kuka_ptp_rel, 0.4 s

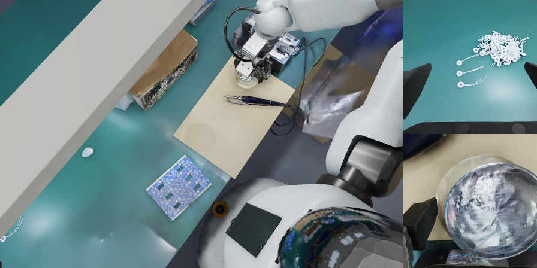R joints -95 -26 26 106 33 -6 -45, 336 -401 24, 0 15 -99, 100 0 0, 88. L joints 94 -9 -66 -99 -67 35 23, 541 461 226, 76 -29 -58, -36 -93 -2, 98. Camera 192 42 1032, 14 -18 -97, -80 -61 0

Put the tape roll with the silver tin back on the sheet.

R: PTP_REL {A1 -1.85, A2 0.12, A3 0.97, A4 -0.44, A5 -0.11, A6 -0.06, A7 0.62}
R: GRIP(98.4)
